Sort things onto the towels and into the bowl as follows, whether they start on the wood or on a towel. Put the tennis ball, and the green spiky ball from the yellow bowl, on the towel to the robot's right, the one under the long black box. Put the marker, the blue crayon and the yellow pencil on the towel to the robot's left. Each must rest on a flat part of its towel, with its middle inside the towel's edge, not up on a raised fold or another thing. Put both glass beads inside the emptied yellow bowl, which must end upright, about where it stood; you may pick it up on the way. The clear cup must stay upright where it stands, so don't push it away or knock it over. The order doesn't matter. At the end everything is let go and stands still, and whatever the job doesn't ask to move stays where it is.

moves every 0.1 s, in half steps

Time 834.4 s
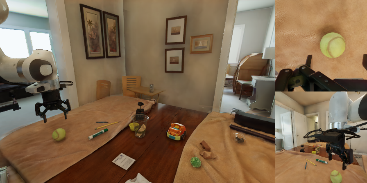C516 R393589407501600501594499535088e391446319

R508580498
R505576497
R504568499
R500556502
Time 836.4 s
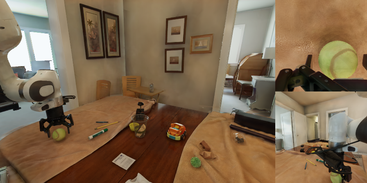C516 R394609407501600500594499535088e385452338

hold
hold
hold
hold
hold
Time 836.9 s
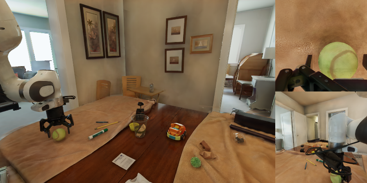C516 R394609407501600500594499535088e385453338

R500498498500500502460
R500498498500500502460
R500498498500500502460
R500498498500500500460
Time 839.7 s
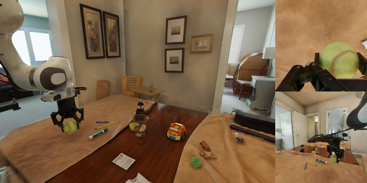C516 R416595398501600500594499534065e395446319

R578496464
R563496471
R567494468
R569494468
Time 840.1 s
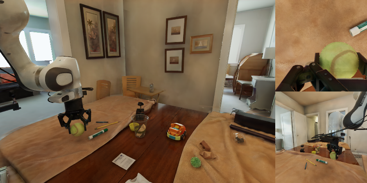C516 R427595393501600500594499534065e398446317

R578494464
R563494469
R565494471
R569494470
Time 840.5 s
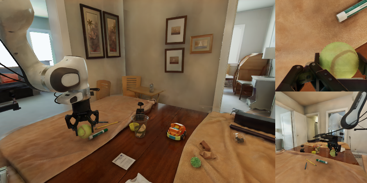C516 R437594388501600500594499534065e400446315

R581494467
R566494475
R573492477
R577492478
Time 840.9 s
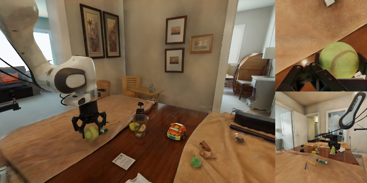C516 R447594383501600501594499534065e402446314

R588492474
R574496481
R578500480
R581502479
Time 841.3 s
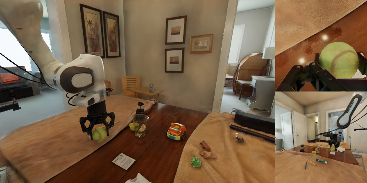C516 R458592378500600502594499535065e403446313

R593504475
R578506482
R582506481
R586508480
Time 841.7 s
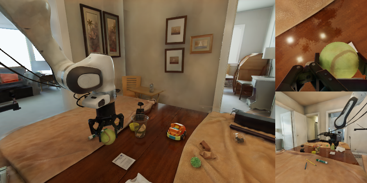C516 R468592374500600502594499535065e405447315

R597508476
R582508481
R586508480
R590508480
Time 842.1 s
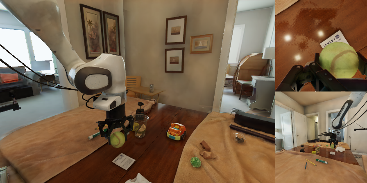C516 R478592370500600502594499535065e406448320

R599508475
R584508481
R586510480
R588512482
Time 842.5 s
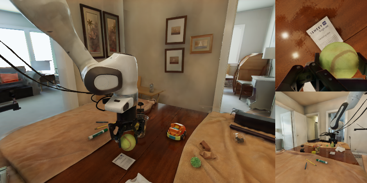C516 R490592365500600501594499534065e409450324

R598512480
R581512486
R585514485
R587516486
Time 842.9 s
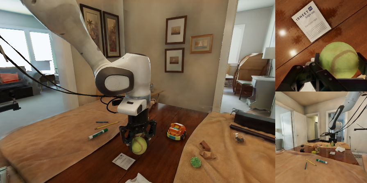C516 R500592360500600501594499534065e413453329

R598516482
R583516487
R585516487
R590516488
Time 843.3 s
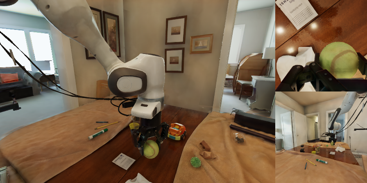C516 R511593355500600500594500534065e419456332

R599516486
R584516491
R586520489
R590522490
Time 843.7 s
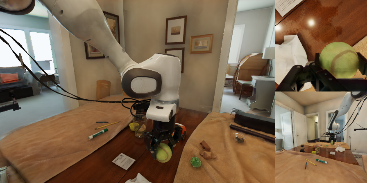C516 R522593350500600500594500534065e425460335

R599522486
R584520491
R586530491
R585538495
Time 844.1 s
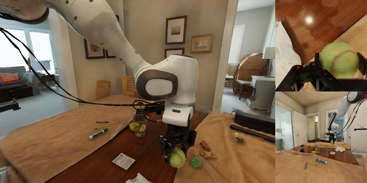C516 R532594345500600500594500534065e431465336

R585542495
R579542496
R562548502
R543552511
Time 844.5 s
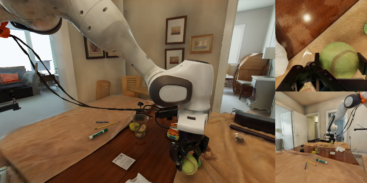C516 R541598342500600499594500534065e438471337

R531552518
R525546519
R523540519
R524536517
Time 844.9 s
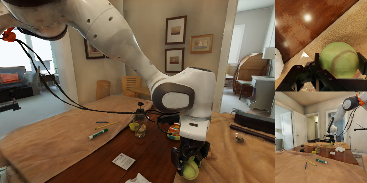C516 R541603342499600499594502534065e441474338

R524532515
R522532516
R522534516
R522530517
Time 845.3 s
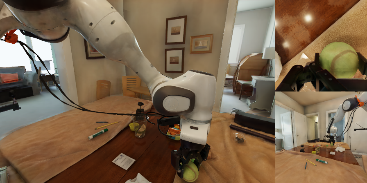C516 R541605342498600499594502534065e442476339

R522526517
R524520515
R524518515503498495490
R524518515503498495490
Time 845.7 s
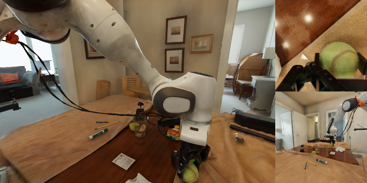C516 R542606342498600499594502534065e442477339

R522518516503498495490
R519516512
R514514507
R507508505
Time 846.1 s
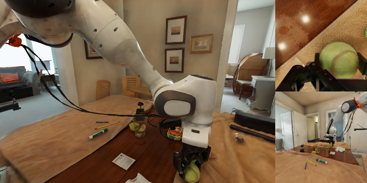C516 R544608344500600500594500535065e443479340

hold
hold
R498494500
R498494498
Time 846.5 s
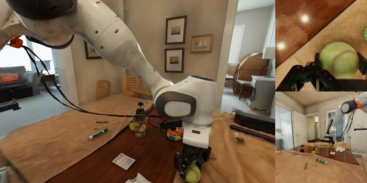C516 R545609344500600500594500535065e444480341

R496496499
R496496499
R496496499
R496496499
R496496499
R496496499
R496494499500500502519
R496494499500500502519
R496494499500500502519
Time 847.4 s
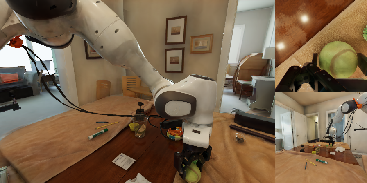C516 R545608344500600500594500535075e444479340

R494496499500500502513
R493476497
R491456498
R491414498
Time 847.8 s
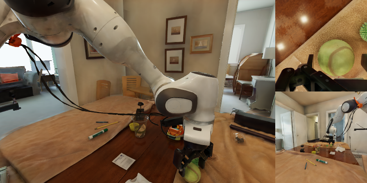C516 R546605344501600501594499535084e443477340

R489382498
R489362498
R487356497
R485378495
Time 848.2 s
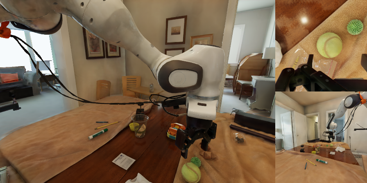C516 R546585345500600503593499536084e437469336

R487404495
R488446494494502501500
R492478494492502502500
R494500493492502502500
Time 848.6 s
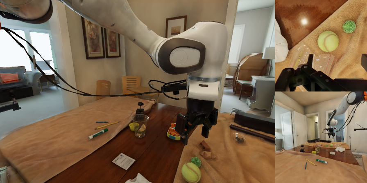C516 R545574345501600504593498536084e433465333

R494508493490502502500
R496508493490502502500
R496506493490502502500
R499506496492502502500
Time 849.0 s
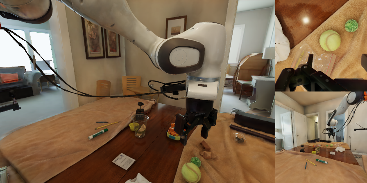C516 R544575344500600502593500536084e433465333

R502504498
R503504497
R505502497
R505500497
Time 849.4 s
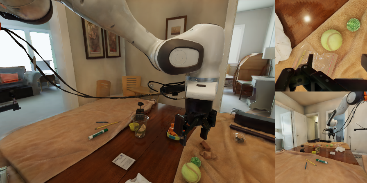C516 R544576344499600500594501535084e433465333

R506500499
R504498501
R505498503
R505498503
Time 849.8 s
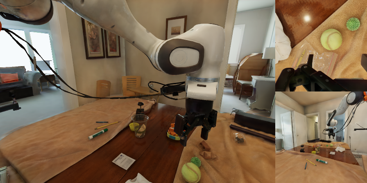C516 R544575344499600500594501535084e433465333

hold
hold
hold
hold
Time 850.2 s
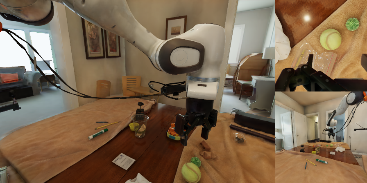C516 R545575344499600500594501535084e433465334

hold
hold
hold
hold
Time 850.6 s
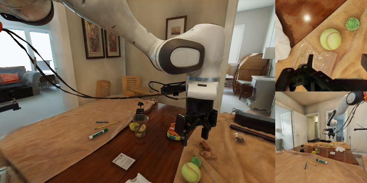C516 R545575344499600500594501535084e433465334

hold
hold
hold
hold
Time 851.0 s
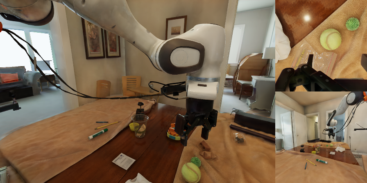C516 R545575344499600500594501535084e433465334

hold
hold
hold
hold
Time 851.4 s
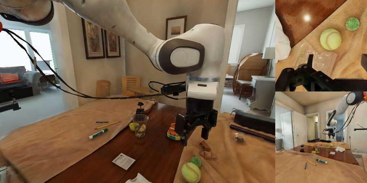C516 R545575344499600500594501535084e433465334

done
